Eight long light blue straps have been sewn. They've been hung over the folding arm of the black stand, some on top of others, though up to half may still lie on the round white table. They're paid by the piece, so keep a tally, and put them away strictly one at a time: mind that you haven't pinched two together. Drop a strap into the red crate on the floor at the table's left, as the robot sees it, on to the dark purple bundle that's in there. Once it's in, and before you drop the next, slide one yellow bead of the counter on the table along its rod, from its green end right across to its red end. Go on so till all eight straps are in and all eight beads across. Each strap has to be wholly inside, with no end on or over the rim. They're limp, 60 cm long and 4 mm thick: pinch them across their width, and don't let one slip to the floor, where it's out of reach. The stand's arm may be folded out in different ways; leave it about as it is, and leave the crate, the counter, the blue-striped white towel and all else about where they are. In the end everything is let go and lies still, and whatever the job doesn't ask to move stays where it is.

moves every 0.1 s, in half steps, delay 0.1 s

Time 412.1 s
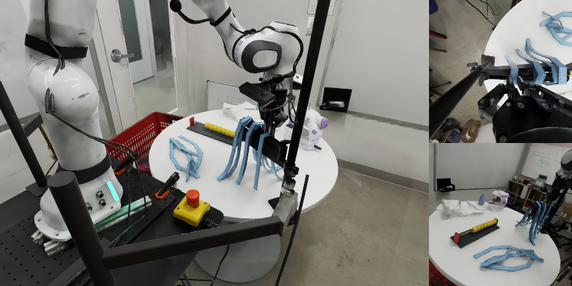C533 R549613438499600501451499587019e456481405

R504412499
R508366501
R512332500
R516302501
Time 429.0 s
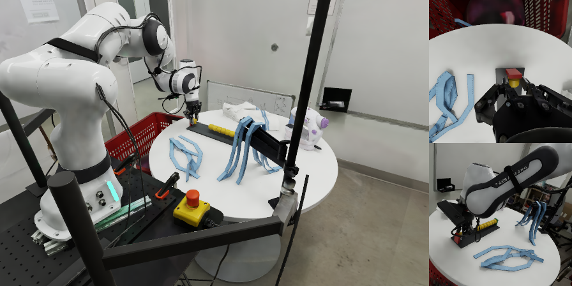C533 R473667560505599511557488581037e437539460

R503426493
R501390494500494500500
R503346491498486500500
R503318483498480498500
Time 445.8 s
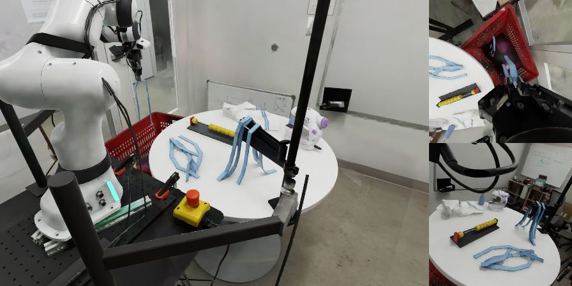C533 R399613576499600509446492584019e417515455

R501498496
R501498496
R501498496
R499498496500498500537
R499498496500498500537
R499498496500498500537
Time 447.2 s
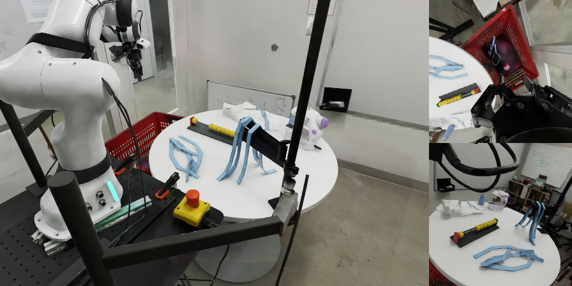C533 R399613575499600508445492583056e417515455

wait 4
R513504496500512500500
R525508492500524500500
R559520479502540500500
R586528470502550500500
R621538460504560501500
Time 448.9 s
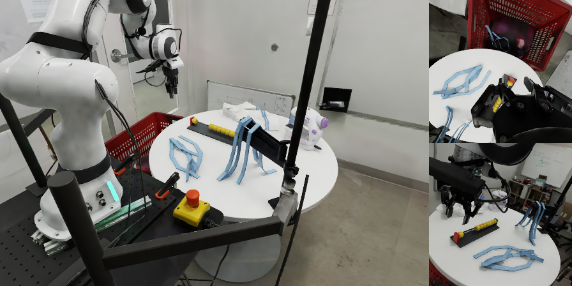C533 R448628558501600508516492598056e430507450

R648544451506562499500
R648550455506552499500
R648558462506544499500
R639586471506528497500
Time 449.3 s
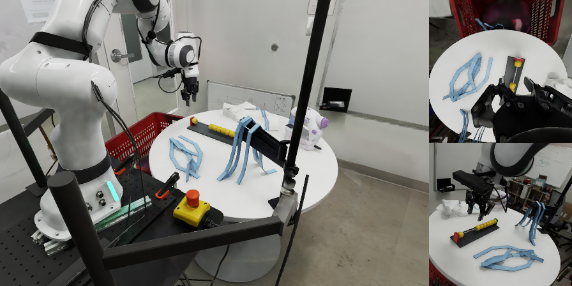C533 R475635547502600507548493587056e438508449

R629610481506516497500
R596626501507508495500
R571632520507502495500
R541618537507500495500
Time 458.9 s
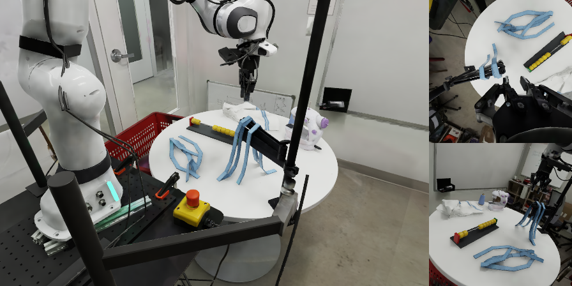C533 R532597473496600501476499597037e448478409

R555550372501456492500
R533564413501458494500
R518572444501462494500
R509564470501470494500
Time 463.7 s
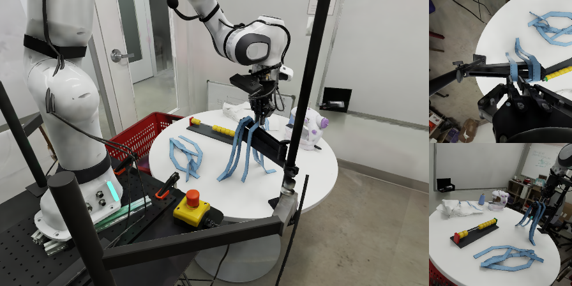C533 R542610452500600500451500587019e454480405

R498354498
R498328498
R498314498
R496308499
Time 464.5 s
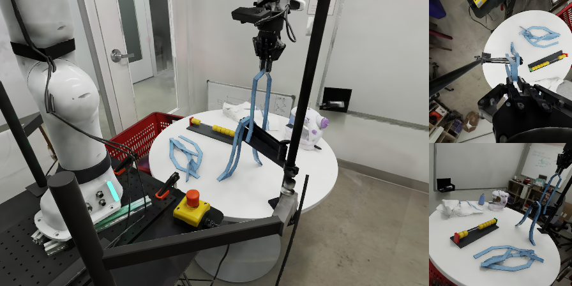C533 R542559451500600501450499587019e438471392

R474322535
R450340560
R429358582
R401412607496500501490
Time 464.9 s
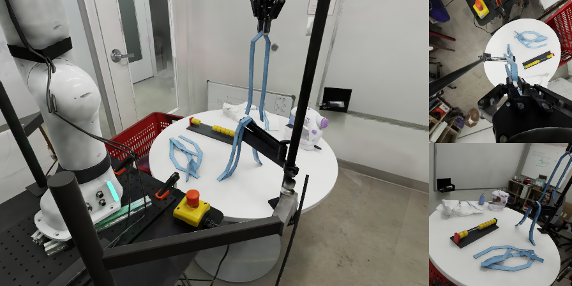C533 R536532455500600502451499587019e434469390

R380456623
R367500629
R362524628
R361544620
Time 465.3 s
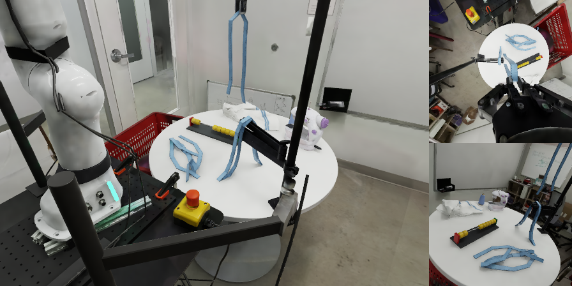C533 R521522470501600501450499586019e431469390

R362554616
R364560616500502500490
R366564617
R367566619
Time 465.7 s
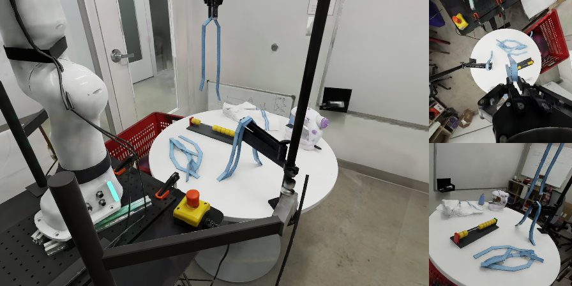C533 R497529491499600499449501586019e428469393

R369570621502500500490
R370572625
R372574626
R372574628
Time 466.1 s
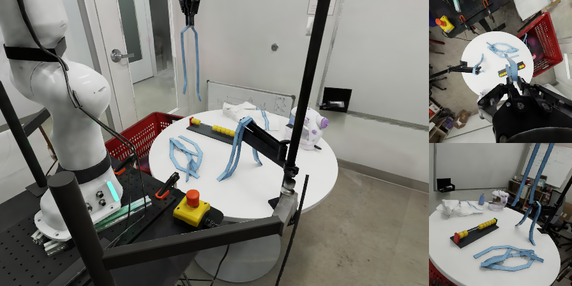C533 R476538507500600499447500585019e426469398

R373574630
R372572635500502502490
R372568638
R373568642
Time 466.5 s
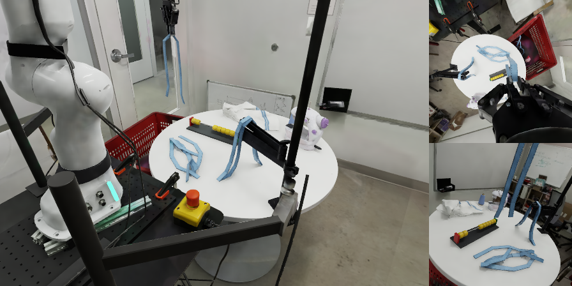C533 R458547521500600499447501585019e426471405

R371568645500502502490
R373578644
R373586644
R379604639500502502490
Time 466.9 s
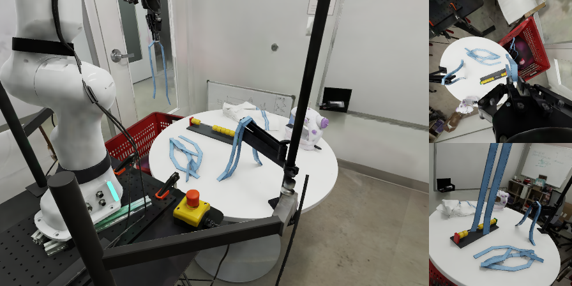C533 R435557540500600500446501584019e426478421

R384620634
R394640624
R403652615500502502490
R411666605
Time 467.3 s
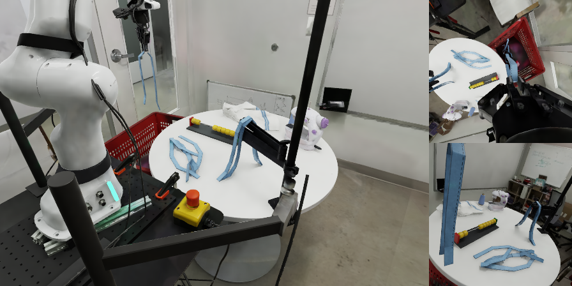C533 R418573556500600500445500583019e424489436

R418672598504502501490
R426662588508502501490
R435648579510504500490
R448618564512504500490
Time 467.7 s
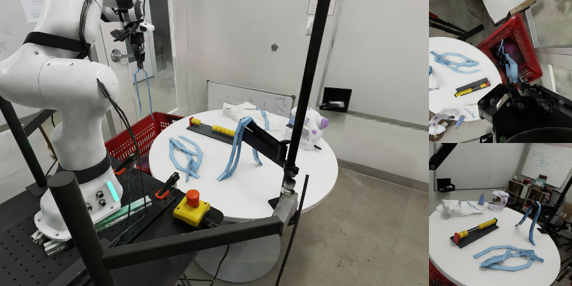C533 R408594566499600501444499583019e422502448

R457592552514504500490
R469566540510504498490
R477548529506504499490
R485532521
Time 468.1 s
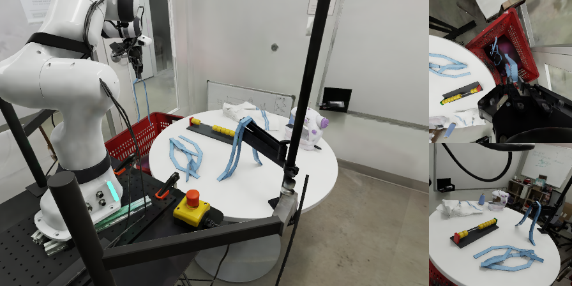C533 R401609573498600507444493582019e419511453

R489522516
R490520514
R490518512
R490520510
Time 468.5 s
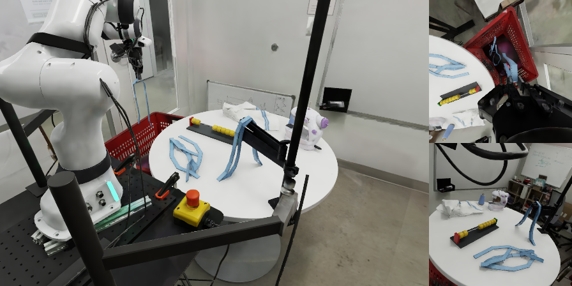C533 R401610574497600508444492582019e419512454

R490522510
R489520508
R491514508
R495508505
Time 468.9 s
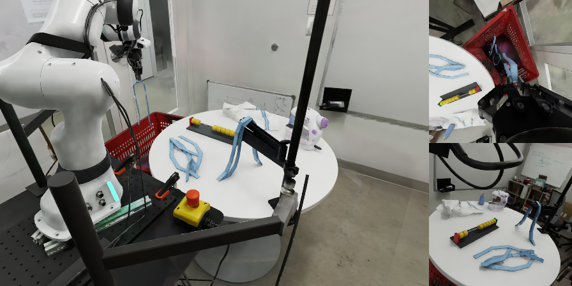C533 R400612575499600508445493583019e418514455

hold
R502496500
R502496498
R499496496
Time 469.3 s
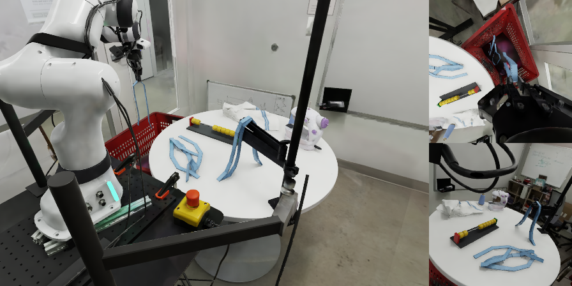C533 R400613576499600509445492583019e417515455

R499498494
R499498494
R499498496
R501498496
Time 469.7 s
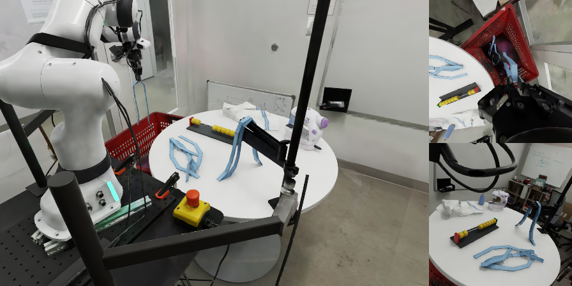C533 R400613576499600509446492583019e417515455

R501498496
R501498496
R501498496
R501498496
R501498496
R501498496
R499498496
R499498496
R499498496500498500537
R499500494500498500537
R499500494500498500536
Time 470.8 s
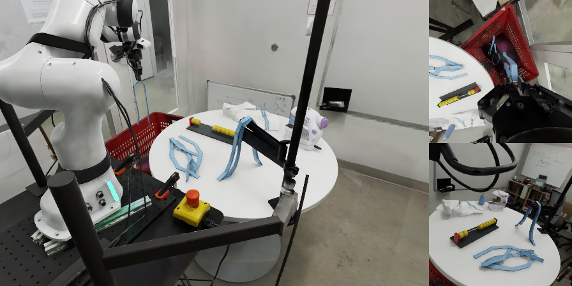C533 R400613576499600509446492583025e417515455

R499502496498498500527
R500502498500500500518
R500502498500500500509
hold
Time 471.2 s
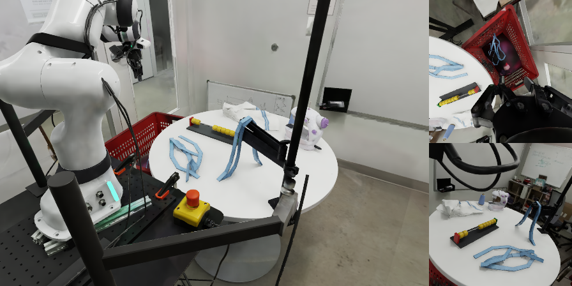C533 R400612575499600508445492583056e417515455

hold
hold
hold
hold
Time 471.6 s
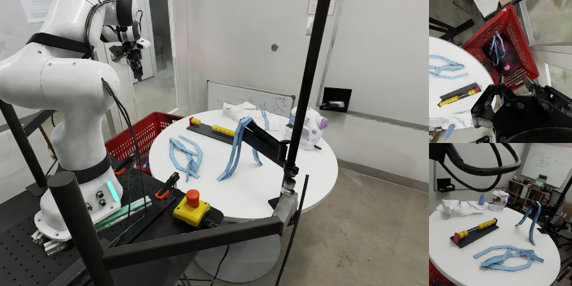C533 R400613575499600508445492583057e417514455

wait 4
R514504498500512500500
R527508493500524500500
R561518479500540502500
R590526468500550502500
R628536453498560500500
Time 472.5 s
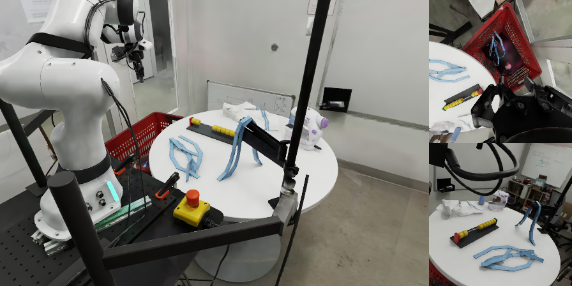C533 R402614575498600509452492587057e418514455

R650542441498564500500
R661544435498570500500
R662544431498572502500
R660542429498574502500
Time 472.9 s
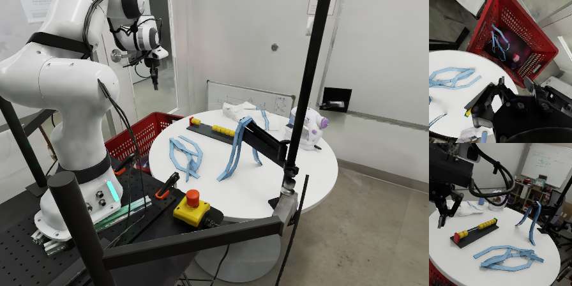C533 R424621568500600508480492598057e425510452

R656540432500574502500
R653540434500572502500
R650542439500570502500
R650542441500564502500
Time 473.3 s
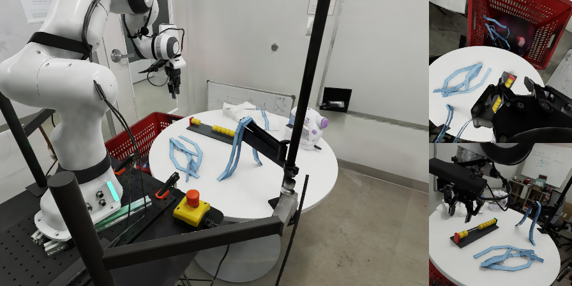C533 R451628558501600507517493598057e432507450

R651544445500560502500
R652548451500550500500
R652556455500542500500
R640582467502528500500
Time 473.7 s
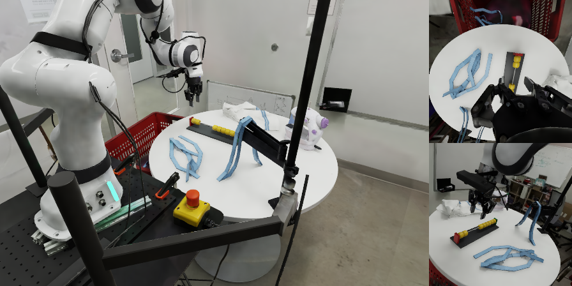C533 R479635545502600506549494587057e441508448

R632606477502516500500
R599626497
R572634514
R540622531
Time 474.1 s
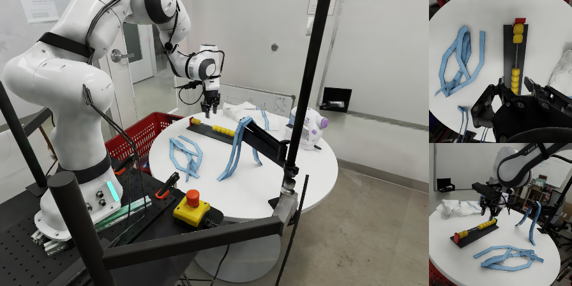C533 R499648535502600505558495581057e449515448

R520606541
R508580545504494497500
R506560544504494499500
R505540540
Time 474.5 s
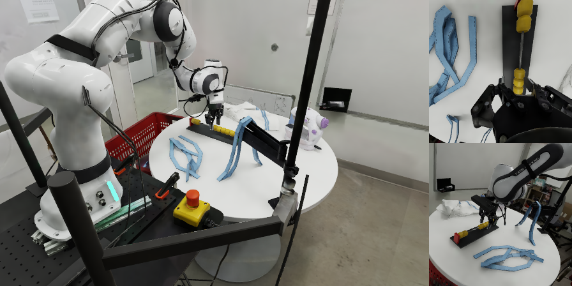C533 R502661535503600505558495581057e452526451

R504528534
R503522530
R501516528
R501514526
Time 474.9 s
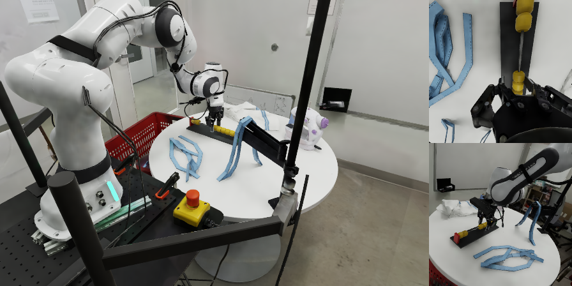C533 R503665537503600506558494582057e453530452

R500512524
R500514522
R500512520
R501506518
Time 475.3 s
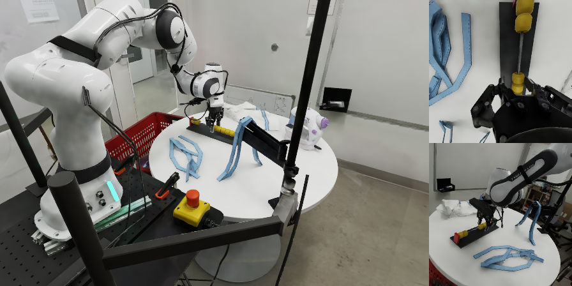C533 R502667538503600506557493582057e453532453

R503498516
R504494509
R501492504
R500494498
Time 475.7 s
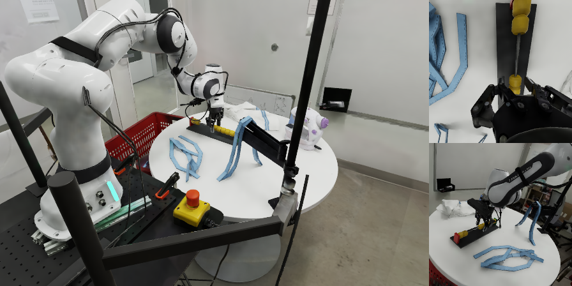C533 R503667540503600507556493583057e453535453

R499496496
R499498494
R499498494
R499498494
R499498494
R499498494
R499498494
R499498494
R499498494
R499498496
R499496496
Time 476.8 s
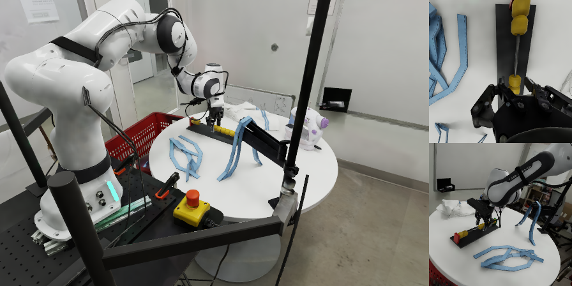C533 R503667540503600507556493583057e453535453

R500496498
R500496498
R500496500
hold
hold
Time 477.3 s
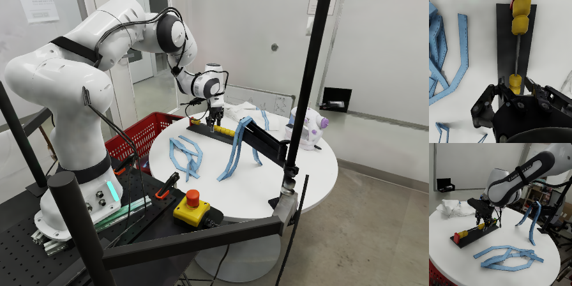C533 R503667540502600506556493583057e453534453

hold
hold
hold
R498500502500500498460
R499502504500500498460
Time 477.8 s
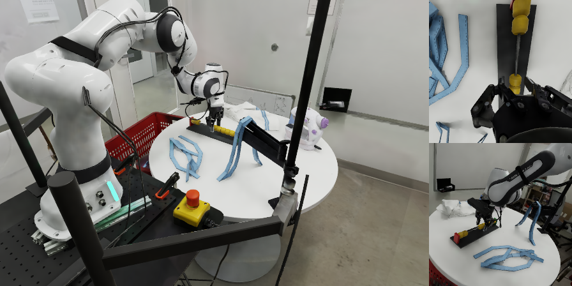C533 R503667540502600506556493582055e453534453

R499502504500500498460
R499502504500502498460
R500502502500502498466
R498502500498502500470
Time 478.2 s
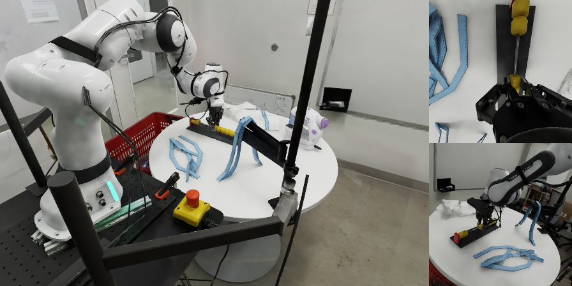C533 R503667541503600507556493583030e453534453

R487502506498502500470
R478502514498502500470
R456502528
R440502539
